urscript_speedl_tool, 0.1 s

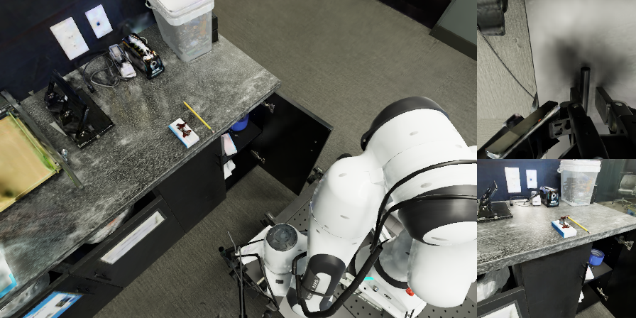R 122 1042 100, 5 98 -17, 76 8 65, 22. Camera 1334, 0 89 46, 100 0 0

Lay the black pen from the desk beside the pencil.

speedl(in_tool([0.001, -0.001, -0.008, 0.00, 0.00, 0.00]), a=5)
rq_move(192)
